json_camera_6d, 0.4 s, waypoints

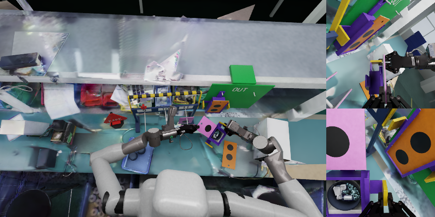R 377 102 1045, -41 -27 87, 56 -83 1, 8. L 195 103 970, 94 -17 30, 33 22 -92, 4. Camera 1222, 2 -39 -92
{"right": {"position": [0.377, 0.102, 1.045], "rotation": [-0.720, -0.491, -0.490, 0.560, -0.828, 0.007], "gripper": 0.008}, "left": {"position": [0.195, 0.103, 0.970], "rotation": [-0.095, -0.960, -0.264, 0.332, 0.220, -0.917], "gripper": 0.004}}

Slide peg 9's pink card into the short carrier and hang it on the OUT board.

{"right": {"position": [0.377, 0.102, 1.045], "rotation": [-0.720, -0.492, -0.489, 0.561, -0.828, 0.007], "gripper": 0.000}, "left": {"position": [0.209, 0.113, 0.989], "rotation": [-0.090, -0.962, -0.257, 0.333, 0.214, -0.918], "gripper": 0.000}}
